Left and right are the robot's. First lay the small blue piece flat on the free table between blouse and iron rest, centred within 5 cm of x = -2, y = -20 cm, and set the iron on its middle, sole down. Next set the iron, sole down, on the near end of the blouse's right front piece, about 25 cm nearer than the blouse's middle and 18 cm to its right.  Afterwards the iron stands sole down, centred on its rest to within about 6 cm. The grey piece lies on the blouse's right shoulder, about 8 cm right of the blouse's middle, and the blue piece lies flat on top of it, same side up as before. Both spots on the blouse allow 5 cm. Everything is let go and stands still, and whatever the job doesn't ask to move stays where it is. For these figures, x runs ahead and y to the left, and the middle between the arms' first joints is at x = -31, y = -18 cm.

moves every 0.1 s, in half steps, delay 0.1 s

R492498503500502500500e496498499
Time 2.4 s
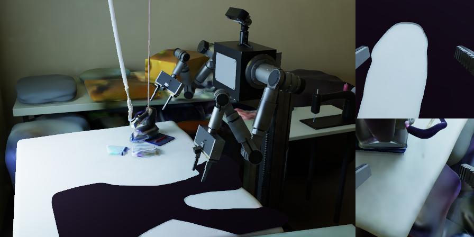C520 R471677792448584482427468560092e517672838 L520686597472596491468499595092e576670609

R468488511496510499500e480494495
R440474521491516498500e463488487
R416462529487522496500e447480481
R404454534483526495500e437474477
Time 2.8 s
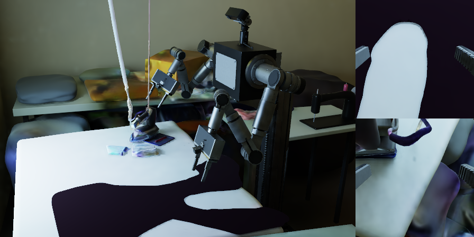C520 R459673795448584482432473568092e511669835 L520686597472596491468499595092e576670609

R394448538477528492500e430464473
R394442538474528490500e422454472
R401438534471524487500e420444472
R409436528470520486500e421438471
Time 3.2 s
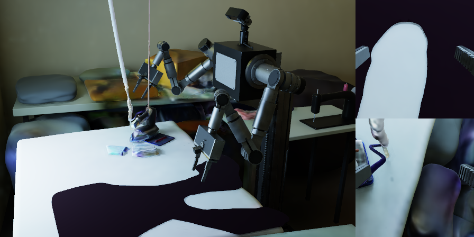C520 R437662803451584477446492583092e496661829 L520686597472596491468499595092e576670609

R423436519470516486500e428434472
R437438510470512486500e437432477
R449442502473506486500e444432481
R462446497474502487500e453436484
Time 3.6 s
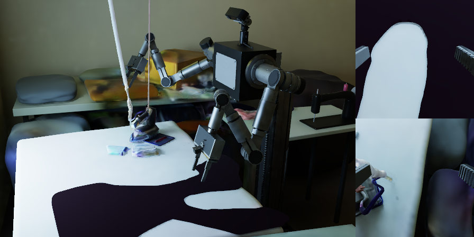C520 R424651805458583464453513587092e484649824 L520686597472596491468499595092e576670609

R473454494478500488500e464446489
R481464494486498492500e476458494
R490478496491498498500e487474496
R496490502e496490499
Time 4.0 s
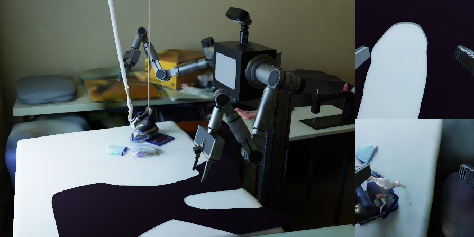C520 R419643803464580453453528584092e477639821 L520686597472596491468499595092e576670609

R497496503
R500496503
R500498503
hold
R500498503
R500498503
hold
R493502493e498498493
R473510473496496502500e497500473
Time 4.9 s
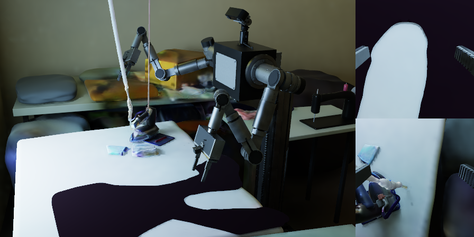C520 R418642803464580452454529584092e476639818 L520686597472596491468499595092e576670609

R454526447496490504500e496502448
R440544418497484506500e500504424
R436564389497478506500e505502404
R445586365502472507500e514502390
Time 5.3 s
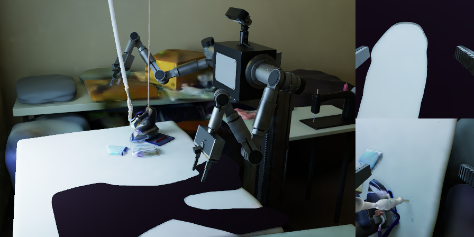C520 R406652787467578446443529577092e477639805 L520686597472596491468499595092e576670609

R462606337507464507500e523500380
R488618315514456508500e533496378
R517622301519450512500e545492381
R541614302519444515500e551490389
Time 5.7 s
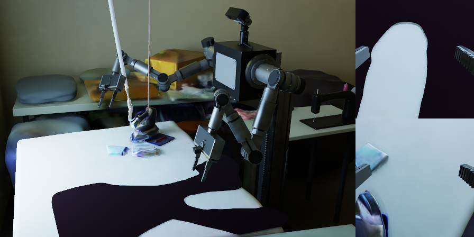C520 R402676750478581446419516557092e483638781 L520686597472596491468499595092e576670609

R567604303519440515500e554484400
R579584320518442519500e555486414
R577560351513450518500e551488433
R566542384509460514500e539488452
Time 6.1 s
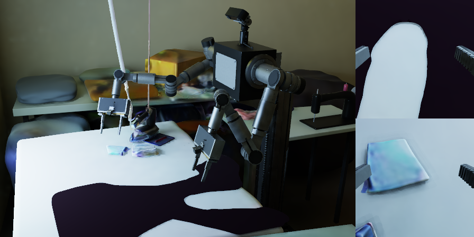C520 R416693716489586450403501524092e492635764 L520686597472596491468499595092e576670609

R541522432505476510500e523494472
R516506474502492504500e511498488
R504502496
hold
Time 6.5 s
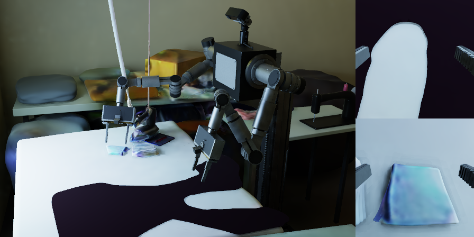C520 R423697702492587451400495508092e497634758 L520686597472596491468499595092e576670609

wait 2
R499512501
R499524501
R500528500
R501528499
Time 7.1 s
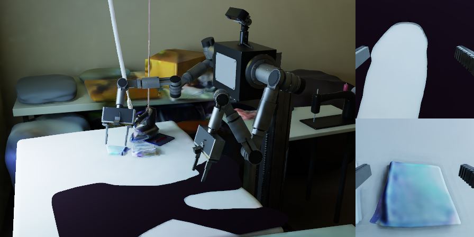C520 R423701703491587451400495509092e497635759 L520686597472596491468499595092e576670609

R503530500
R500528500
R500528500500502500500e496520516
R500524500e498520514
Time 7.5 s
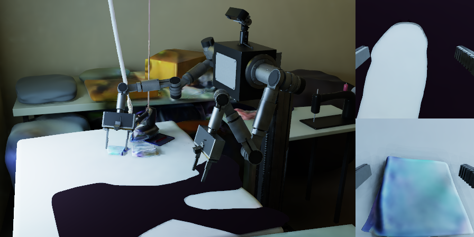C520 R423707702491587451401495509092e497637761 L520686597472596491468499595092e576670609

R501520501
R500514500
R500508500500500500495
R500502500500500500495
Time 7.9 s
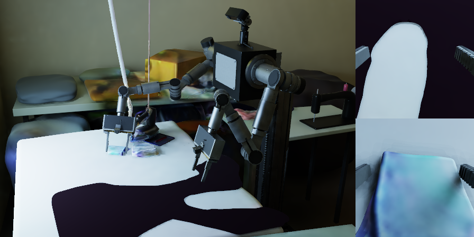C520 R423710702491587451401495509090e497639762 L520686597472596491468499595092e576670609

R500500500500500500491
R500500500500500500491
R500500500499500499491
R500500500499500499495
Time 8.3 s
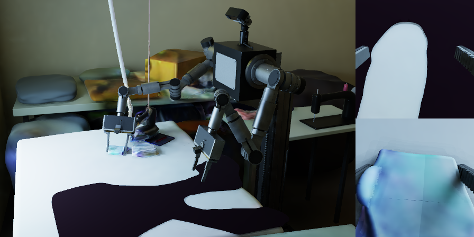C520 R423710702491587451401495509086e497640762 L520686597472596491468499595092e576670609

R499500501500500500495
R500488500500500500495
R500476500500500500506
R501474499
